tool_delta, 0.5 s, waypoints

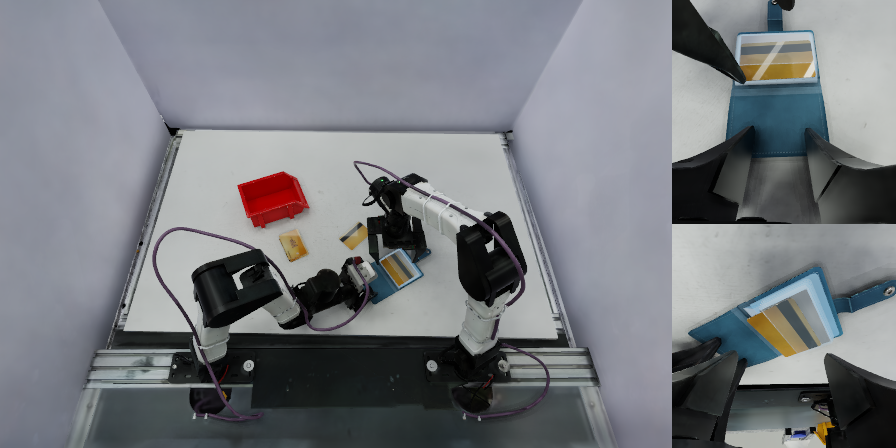R 156 889 429, 6 100 -1, 100 -6 4, 88. L 87 927 368, 83 32 46, 48 0 -88, 50. Camera 946, 0 86 51, 100 0 0

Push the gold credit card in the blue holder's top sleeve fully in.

R499513519490504442501 L490500499500496500501
